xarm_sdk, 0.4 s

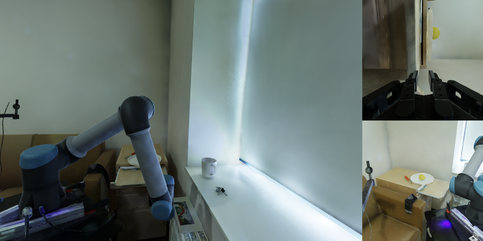R 551 -118 17, 64 77 0, 0 0 100, 21. Camera -195 -844 549, 79 60 -13, 61 -79 2
arm.set_servo_cartesian([551.5, -118.0, 16.8, 90.1, -0.3, 140.2])
arm.set_gripper_position(205)

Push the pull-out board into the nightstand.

arm.set_servo_cartesian([558.4, -110.1, -6.5, 90.1, 0.2, 140.2])
arm.set_gripper_position(0)
